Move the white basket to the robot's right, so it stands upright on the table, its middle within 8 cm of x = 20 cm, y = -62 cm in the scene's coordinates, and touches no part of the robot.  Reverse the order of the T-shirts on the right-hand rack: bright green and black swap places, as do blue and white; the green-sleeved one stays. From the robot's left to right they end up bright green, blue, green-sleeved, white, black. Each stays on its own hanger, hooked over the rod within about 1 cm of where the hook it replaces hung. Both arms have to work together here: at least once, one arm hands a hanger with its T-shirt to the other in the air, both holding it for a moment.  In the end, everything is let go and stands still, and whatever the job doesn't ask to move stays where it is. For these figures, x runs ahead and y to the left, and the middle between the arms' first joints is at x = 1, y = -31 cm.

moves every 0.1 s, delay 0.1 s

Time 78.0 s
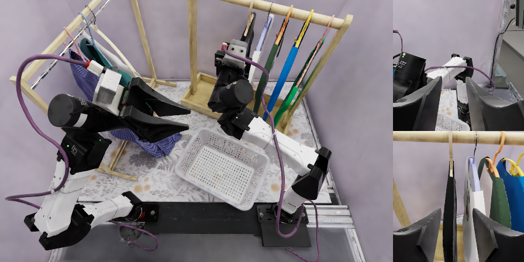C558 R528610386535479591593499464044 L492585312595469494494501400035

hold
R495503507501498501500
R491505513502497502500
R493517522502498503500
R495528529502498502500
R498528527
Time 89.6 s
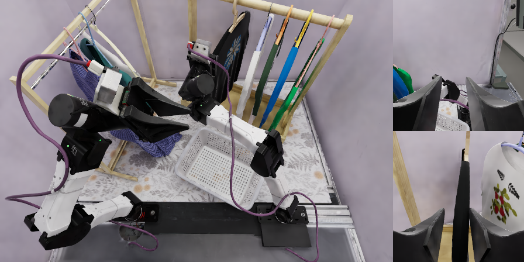C558 R508624406540479589591498459035 L492585312595469494494501400035

R534453468499496504500
R559464474500501505500
R570479481499503503500
R574496488498505500500
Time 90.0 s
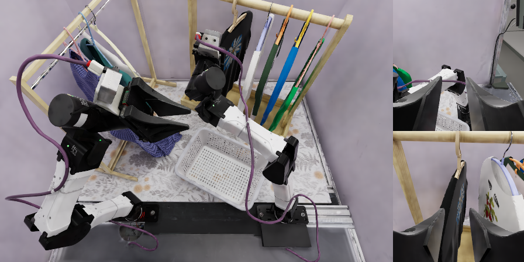C558 R516610396536480591593500463035 L492585312595469494494501400035

R572504492497506499500
R567508491498505499500
R565508488499504499500
R565509486500504499500
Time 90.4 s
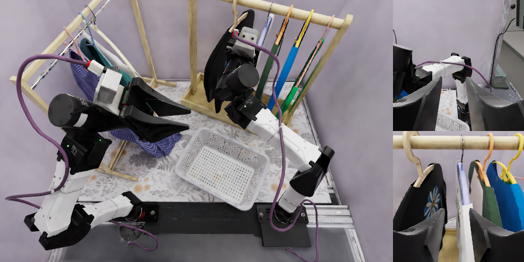C558 R539608392543481588590500456035 L492585312595469494494501400035

R565509484500504499500
R562509483501504500495
R558511484500504500495
R553514485500504499500
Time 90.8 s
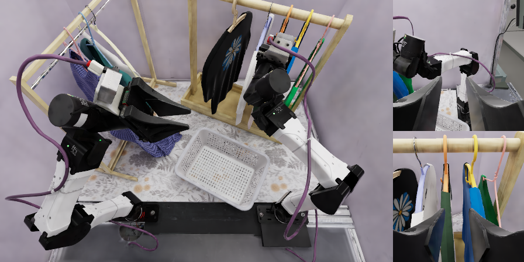C558 R560608386549480585587500450032 L492585312595469494494501400035

R549517487499504499500
R538518490499503498500
R528517493498503499500
R514515498
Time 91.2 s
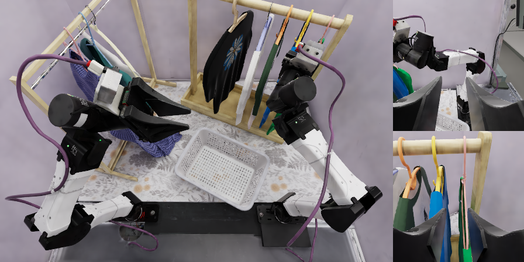C558 R576608380554478581583501445031 L492585312595469494494501400035

R505515502
R501515504
R501515504
R501514503
